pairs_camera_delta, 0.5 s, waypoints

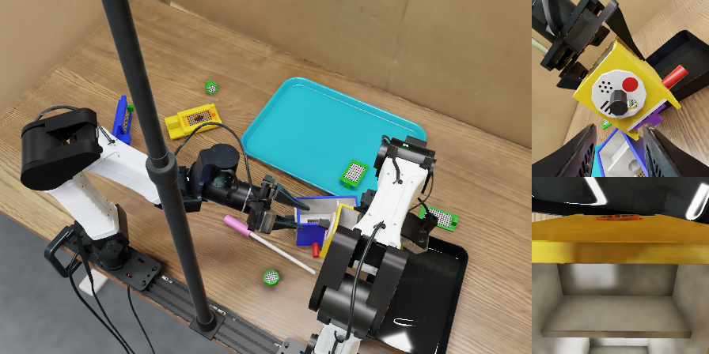R 188 118 1012, -17 55 82, -27 77 -58, 70. L 65 75 1012, 95 32 0, -32 93 19, 35. Camera 1067, -1 -56 -83

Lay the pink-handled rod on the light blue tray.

R: grip=-42 | L: position x=-36 y=-4 z=+33 rotation rx=-5.6 ry=-5.1 rz=+4.0 grip=+1
